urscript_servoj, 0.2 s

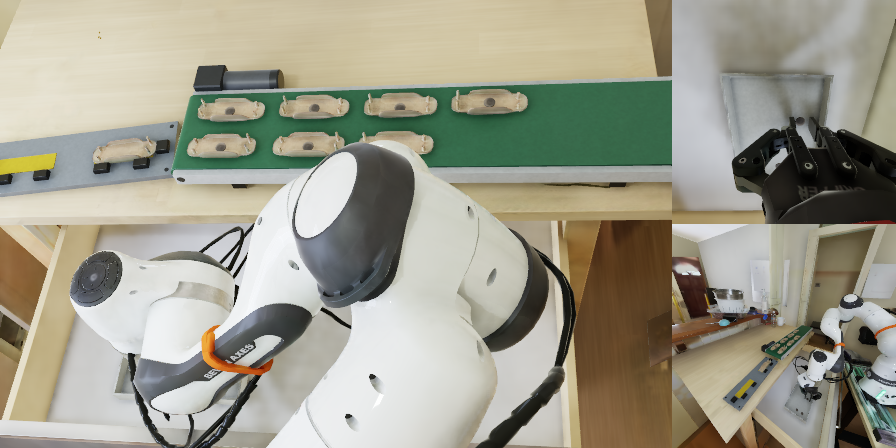R joints -58 63 59 -141 -96 130 3, 380 135 -189, 0 0 -100, -96 26 0, 27. Camera -48 -193 848, 52 6 -85, -17 -97 -17
servoj([-1.0044, 1.1036, 1.0247, -2.4551, -1.6791, 2.2671, 0.0459])
rq_move(176)

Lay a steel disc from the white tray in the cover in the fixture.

servoj([-0.9959, 1.1120, 1.0115, -2.4472, -1.6905, 2.2704, 0.0501])
rq_move(178)
